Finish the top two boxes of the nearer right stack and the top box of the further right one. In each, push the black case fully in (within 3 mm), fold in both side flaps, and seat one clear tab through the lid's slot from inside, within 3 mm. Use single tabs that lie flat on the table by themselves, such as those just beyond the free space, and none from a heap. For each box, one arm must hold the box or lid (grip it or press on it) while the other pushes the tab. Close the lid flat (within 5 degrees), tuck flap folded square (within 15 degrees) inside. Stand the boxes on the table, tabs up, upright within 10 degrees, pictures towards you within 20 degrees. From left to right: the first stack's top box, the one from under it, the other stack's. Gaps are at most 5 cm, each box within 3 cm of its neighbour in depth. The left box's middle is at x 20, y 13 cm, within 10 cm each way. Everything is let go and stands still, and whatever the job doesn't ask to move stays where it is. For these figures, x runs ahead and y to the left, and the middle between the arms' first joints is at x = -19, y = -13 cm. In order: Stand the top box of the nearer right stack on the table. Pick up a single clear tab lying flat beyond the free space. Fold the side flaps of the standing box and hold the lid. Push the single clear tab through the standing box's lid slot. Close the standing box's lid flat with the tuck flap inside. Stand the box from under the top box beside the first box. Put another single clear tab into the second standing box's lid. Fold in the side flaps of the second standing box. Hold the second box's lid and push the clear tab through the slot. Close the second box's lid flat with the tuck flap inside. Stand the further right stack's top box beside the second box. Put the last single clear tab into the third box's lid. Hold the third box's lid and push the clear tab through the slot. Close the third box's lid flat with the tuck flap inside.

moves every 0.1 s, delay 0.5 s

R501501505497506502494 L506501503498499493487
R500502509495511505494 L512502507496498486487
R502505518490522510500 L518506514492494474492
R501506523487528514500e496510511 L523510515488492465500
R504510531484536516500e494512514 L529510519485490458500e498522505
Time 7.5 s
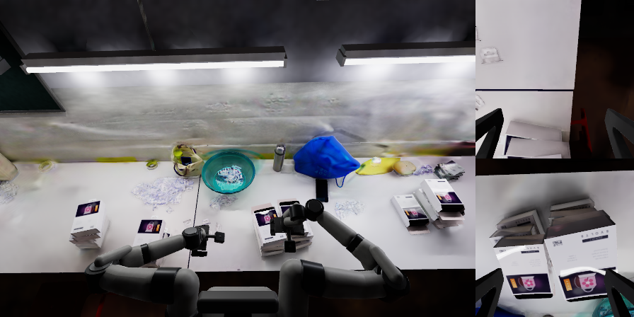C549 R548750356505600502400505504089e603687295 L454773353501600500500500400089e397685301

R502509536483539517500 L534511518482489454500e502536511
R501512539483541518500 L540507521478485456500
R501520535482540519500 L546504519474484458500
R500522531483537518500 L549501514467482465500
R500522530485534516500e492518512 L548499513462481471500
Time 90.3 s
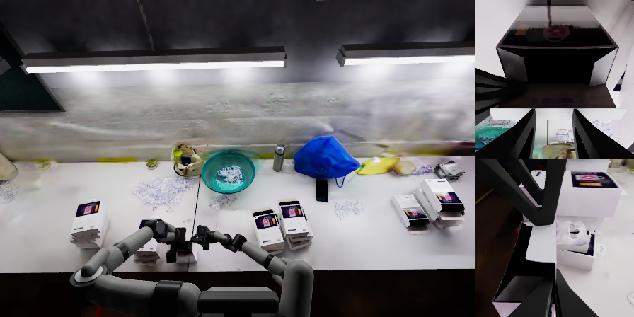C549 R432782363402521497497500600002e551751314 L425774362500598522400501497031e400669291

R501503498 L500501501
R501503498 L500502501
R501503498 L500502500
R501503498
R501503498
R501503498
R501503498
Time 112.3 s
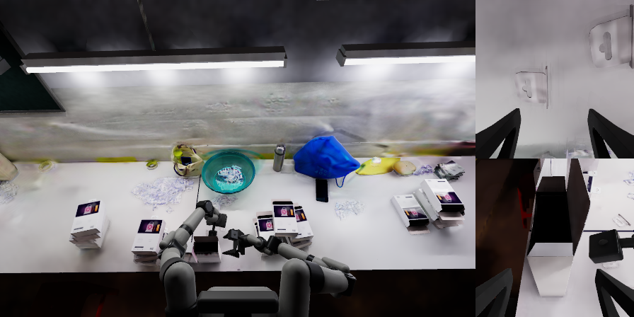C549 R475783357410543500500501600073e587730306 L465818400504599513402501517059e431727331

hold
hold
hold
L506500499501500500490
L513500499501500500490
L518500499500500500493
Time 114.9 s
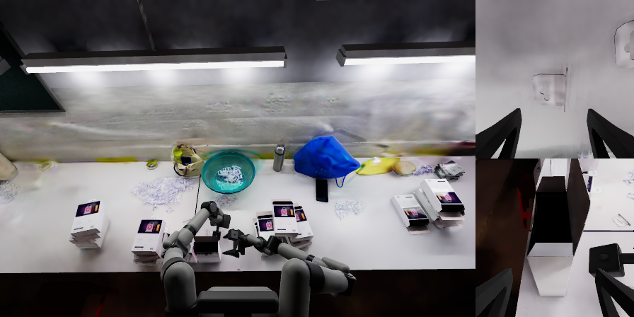C549 R475783357410543500500501600073e587730306 L471821399503599514402500518058e435729331

hold
hold
hold
hold
hold
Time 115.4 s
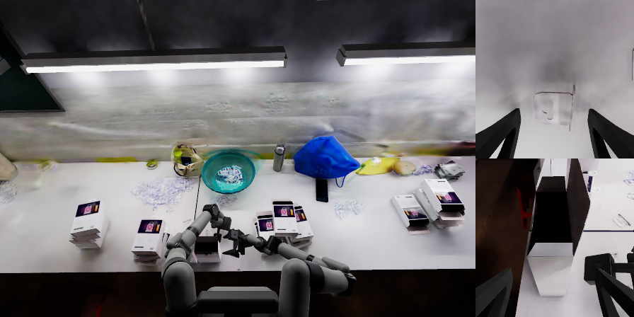C549 R475783357410543500500501600073e587730306 L471825399503599514402500518059e437730331

hold
L500501501
hold
L500501501
L500501501
L500502501
L500500500
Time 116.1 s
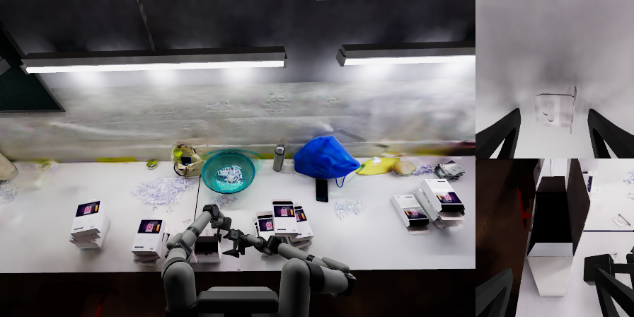C549 R475783357410543500500501600073e587730306 L471826399503599514402501519059e438731331

hold
hold
hold
L501500500500500500464
L501500500500500500464
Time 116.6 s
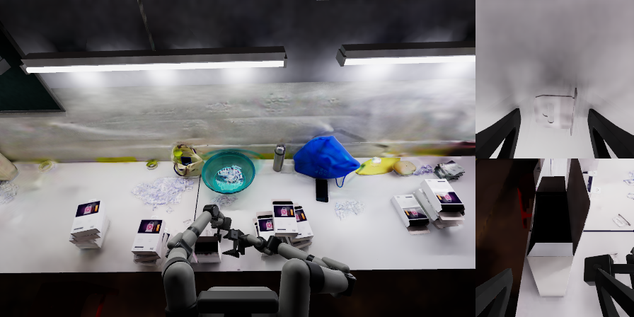C549 R475783357410543500500501600073e587730306 L472826399504599514402501518059e438731332

L499500500500500500476
L499500500500500500489
L500500500500500500489
L501500500500500500489
hold
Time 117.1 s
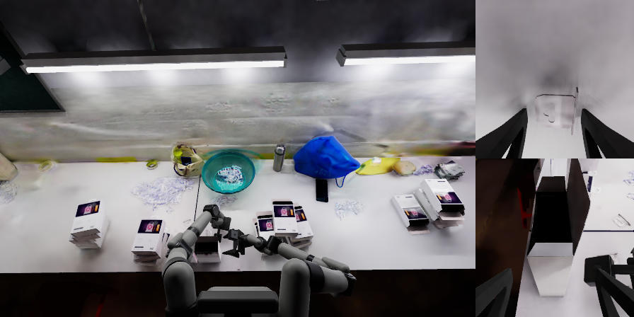C549 R475783357410543500500501600073e587730306 L472826399503599514402501518034e438730332

Le502486507
Le506474513
L498499501e513469515
L498499501e518473513
L497499501
L497499502
L497499502
L497499502
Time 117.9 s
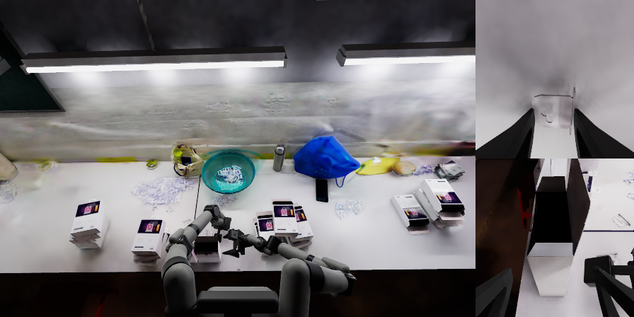C549 R475783357410543500500501600073e587730306 L472826399503599514402500519034e440724335

L497499502
L496499503
L496499503
L496499503
L496499503
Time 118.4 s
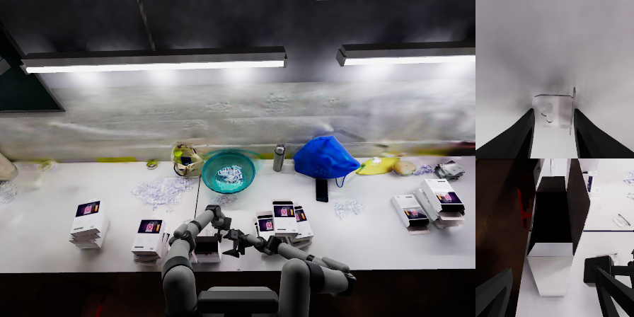C549 R475783357410543500500501600073e587730306 L472826399502599514402500520034e443720337

L495492504500492500490
L495485504500485500490
L491484509502475501490
L484487514503467502490
L483492513502472502490
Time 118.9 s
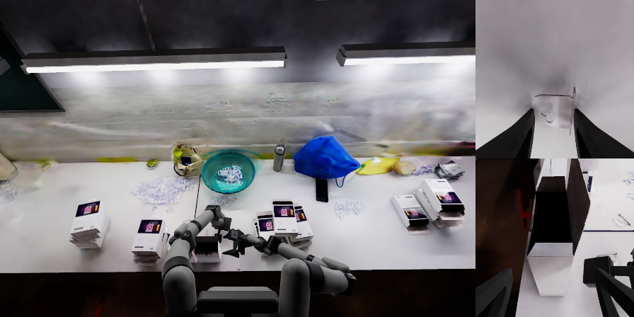C549 R475783357410543500500501600073e587730306 L472826398503599513402501519034e442720336

L487496508501481502490
L489496508502483502490
L491494510502483501490
L489494511501473502490
L487496511501462502490
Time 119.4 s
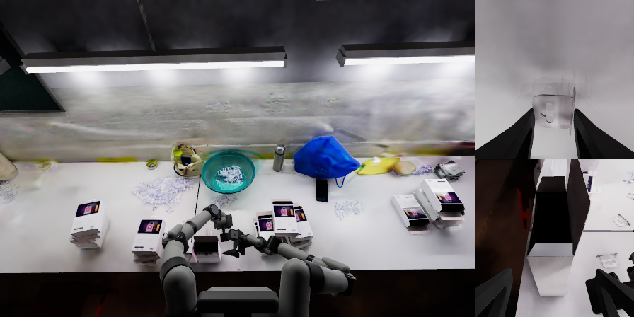C549 R475783357410543500500501600073e587730306 L473823399500599512402502481034e436719335

L488495510501458501490
L488496509500458501490
L488496508500468502490
L491496507501479502490
L498495506501485501490
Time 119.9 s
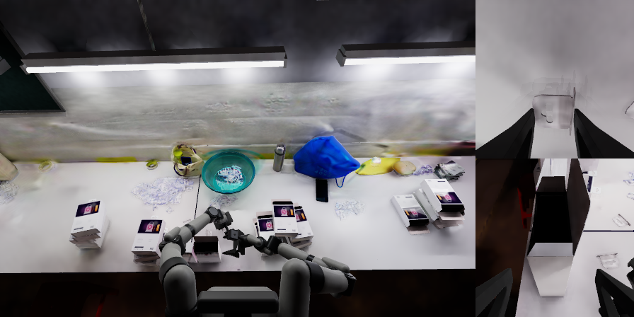C549 R475783357410543500500501600073e587730306 L472822401494599512418502443034e434722333

L496495507501484501490
L493495508500476501490
L492497507500468501490
L493503506500470501490
L495508503500477501490
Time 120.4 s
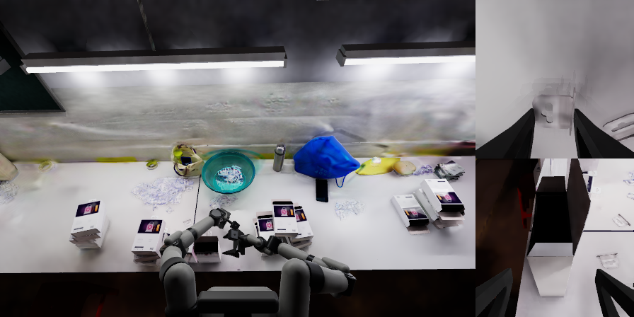C549 R475783357410543500500501600073e587730306 L469823403489599507454501411034e435726331

L496507502500487502490
L495503503500495502490
L500500500500500500490
L500500500500500500490
hold
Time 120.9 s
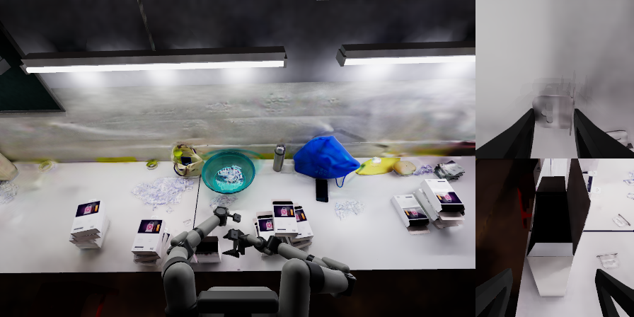C549 R475783357410543500500501600073e587730306 L468825404488599501495500400034e440730332

hold
L496500500
L497500500
L497499500
L497499500
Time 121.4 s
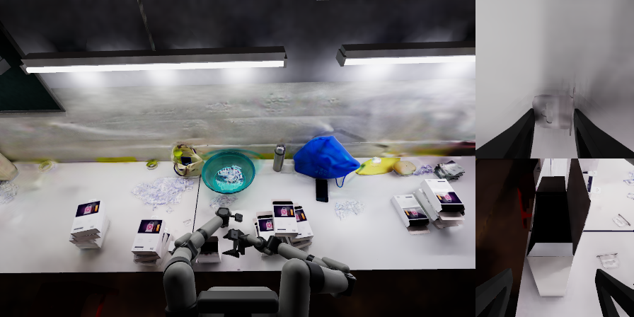C549 R475783357410543500500501600073e587730306 L471826404490599500497500400034e443731332

L497499501
L496499501
L496499501
L496499501500499501519
L497498502500499501519
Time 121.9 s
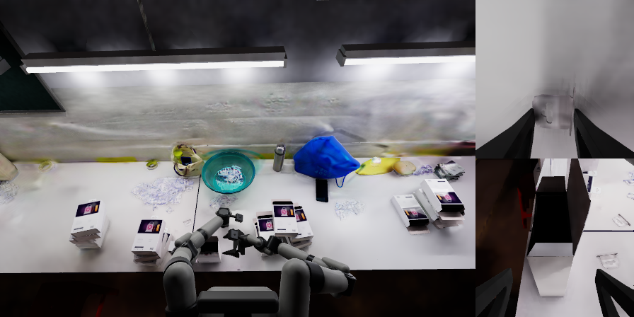C549 R475783357410543500500501600073e587730306 L472826404490599500496500400034e443731332

L497488502501504501516
L498478502502509501500
L498478501503520501500
L498482503503529502500
L497492501502526502500
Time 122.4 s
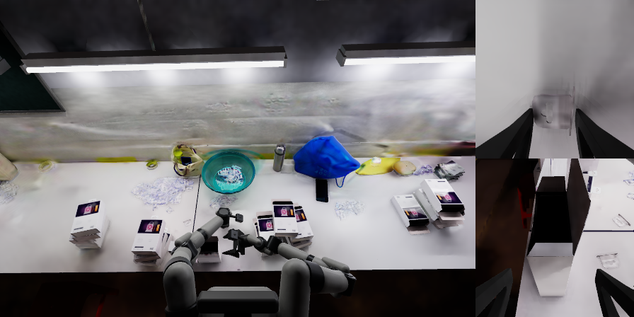C549 R475783357410543500500501600073e587730306 L471826403490599500496499400049e442730332

L497495502502518502500
L499495503502514502500
L503494504502514501500
L504494504502524501500
L502495502503534502500
